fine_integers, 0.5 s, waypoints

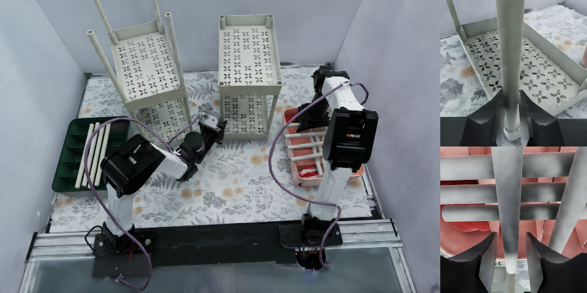R 380 -325 85, 1 0 -100, -100 1 -1, 31. L 394 -37 118, 85 -53 3, -53 -85 0, 15. Camera -173 -25 929, 49 0 -87, -4 -100 -2
37960,-32476,8472,-21962,22292,-84,3083,39434,-3693,11771,18737,-5363,19336,1515

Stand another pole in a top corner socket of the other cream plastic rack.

37958,-32473,8870,-21957,22304,-92,0,39560,-3680,12447,18464,-5276,19565,0
